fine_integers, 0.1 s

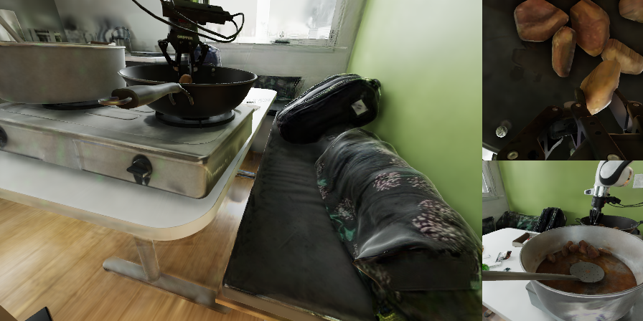R 669 33 208, 7 14 -99, -87 49 1, 32. Camera 259 -478 287, 71 50 -50, 60 -80 5
66946,3277,20818,-15136,25980,1274,3234

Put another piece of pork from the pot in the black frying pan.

67945,2575,20250,-15189,25970,471,3
